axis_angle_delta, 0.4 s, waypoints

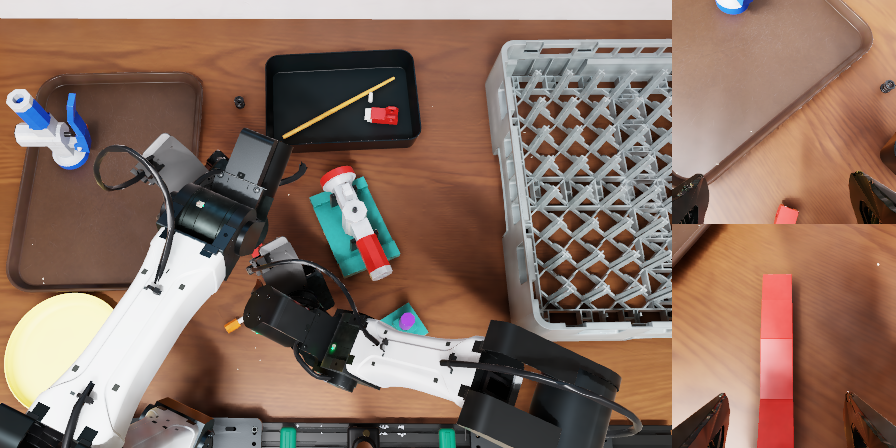R 239 132 62, 63 39 -67, 51 -86 -3, 53. L 321 232 206, 52 48 -71, 76 -63 13, 65. Camera 29 38 898, 34 1 -94, 1 -100 0

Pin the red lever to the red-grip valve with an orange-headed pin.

right position: 0.7 1.1 -1.6; rotation: -0.47 -0.58 -0.66 1.5; gripper: 5.4
left position: 0.1 -0.1 0.2; rotation: -0.29 -0.96 0.04 0.6; gripper: 6.6
